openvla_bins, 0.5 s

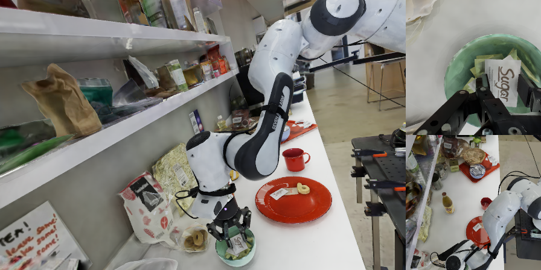R 101 315 582, 32 90 29, 93 -36 10, 38. Camera 537, -31 -91 -29

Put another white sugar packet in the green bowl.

128 128 128 128 128 128 1
